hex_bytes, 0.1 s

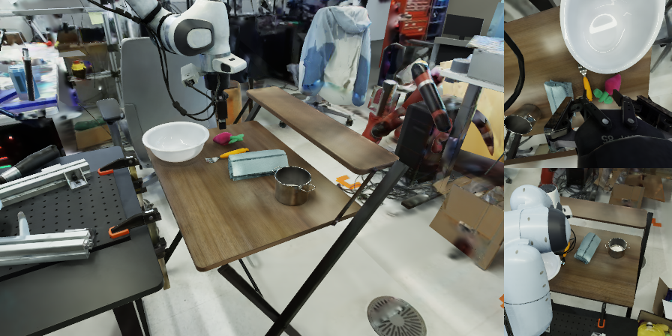R -98 410 921, 2 100 0, -22 1 98, 64. Camera 520, 0 53 85, 100 0 0

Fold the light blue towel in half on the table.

7FC8577FA7F67FD8E903C
